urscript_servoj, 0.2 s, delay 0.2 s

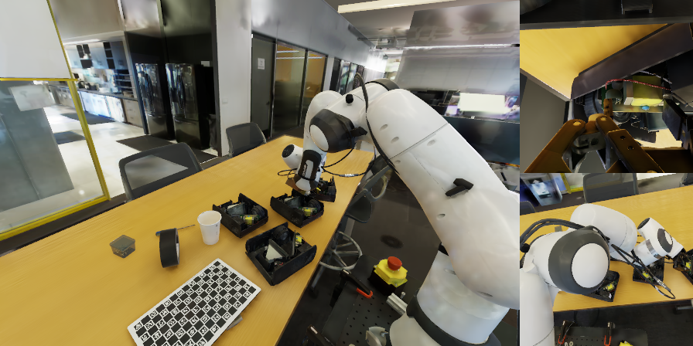R joints -3 51 -36 -99 -35 148 109, 521 -487 73, -19 -67 -71, 96 -26 -1, 49. Camera 117 462 603, 59 -68 -42, -74 -67 4
servoj([-0.0482, 0.8867, -0.6273, -1.7325, -0.6038, 2.5885, 1.8988])
rq_move(106)

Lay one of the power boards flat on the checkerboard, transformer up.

servoj([-0.0523, 0.9104, -0.6302, -1.7141, -0.6044, 2.6032, 1.9145])
